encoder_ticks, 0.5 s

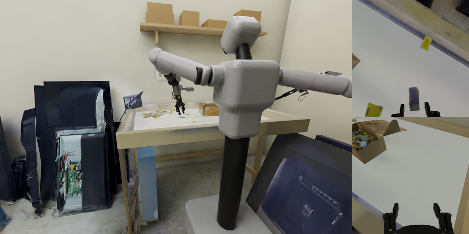R joints -75 47 84 -97 47 18 72, 257 -531 146, 71 39 -58, 48 -88 0, 70. L joints -116 39 136 -83 -31 -30 -71, 409 207 41, -21 -16 -96, -56 83 -1, 44. Camera -667 509 314, 94 -22 -27, -23 -97 0
1192,2584,3000,950,2582,2254,2864,70,731,2496,3597,1108,1698,1704,1237,44

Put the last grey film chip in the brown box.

1192,2584,3000,950,2582,2254,2864,70,782,2504,3572,1097,1741,1728,1262,44
